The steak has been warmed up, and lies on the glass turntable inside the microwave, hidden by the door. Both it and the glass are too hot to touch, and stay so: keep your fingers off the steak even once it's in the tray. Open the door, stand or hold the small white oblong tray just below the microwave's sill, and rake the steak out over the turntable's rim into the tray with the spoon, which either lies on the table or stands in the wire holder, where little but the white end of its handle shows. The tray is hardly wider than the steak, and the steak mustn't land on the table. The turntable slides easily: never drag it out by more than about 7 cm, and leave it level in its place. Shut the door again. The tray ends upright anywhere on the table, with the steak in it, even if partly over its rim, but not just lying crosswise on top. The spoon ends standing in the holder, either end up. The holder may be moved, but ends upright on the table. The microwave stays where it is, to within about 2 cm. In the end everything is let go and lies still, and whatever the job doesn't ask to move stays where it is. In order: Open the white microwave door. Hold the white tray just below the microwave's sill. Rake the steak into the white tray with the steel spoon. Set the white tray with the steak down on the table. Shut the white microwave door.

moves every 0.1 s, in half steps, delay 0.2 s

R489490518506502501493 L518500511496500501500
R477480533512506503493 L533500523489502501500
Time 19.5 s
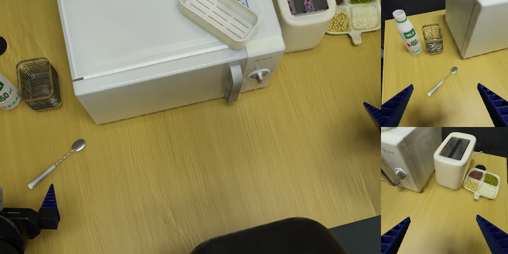C575 R594724332452557567581500559104e638640233 L419726284502559581600500498104e428700167

R453462563521510507482 L571492547483506502500
R438450583527512509486 L590492560477506502500
R430446590529512509479 L605486567477510502500
R433448586529512509486 L601486566474510504500
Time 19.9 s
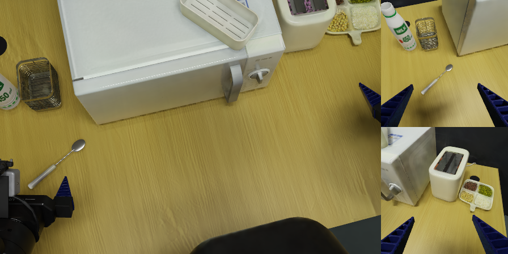C575 R589718342455547576585496553088e638645236 L427727289501568573600500498104e422702180

R435452577525512508478 L604490569476508504500
R437454569521514507485 L608492572479508503500e503466684
R435460556515518508478 L619500567484508500500e523462656
R429464546511520507485 L614504564489506503500
